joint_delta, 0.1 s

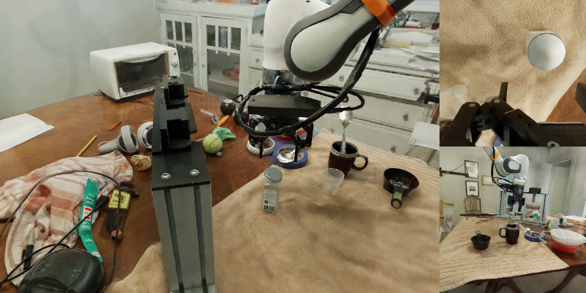R joints -4 16 1 -120 0 132 72, 563 -23 127, -6 3 -100, 96 26 -5, 77. Camera 391 529 499, 45 -73 -52, -86 -52 -1

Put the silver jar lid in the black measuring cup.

R519473510458480542498501
